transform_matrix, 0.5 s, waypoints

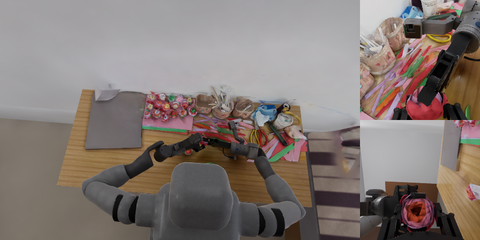R 355 -46 183, 13 99 4, 9 2 -100, 47. L 354 -44 184, 45 -76 -48, -88 -48 -6, 39. Camera 8 59 1328, 37 2 -93, 9 -100 1
right matrix: 0.987 0.090 0.133 0.355 -0.135 0.024 0.991 -0.046 0.086 -0.996 0.036 0.183; gripper: 0.047
left matrix: 0.179 -0.876 0.448 0.354 -0.448 -0.478 -0.756 -0.044 0.876 -0.065 -0.478 0.184; gripper: 0.039

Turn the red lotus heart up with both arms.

right matrix: 0.987 0.091 0.133 0.355 -0.135 0.023 0.991 -0.046 0.087 -0.996 0.035 0.183; gripper: 0.040
left matrix: 0.178 -0.876 0.447 0.354 -0.447 -0.477 -0.757 -0.044 0.877 -0.065 -0.477 0.185; gripper: 0.037
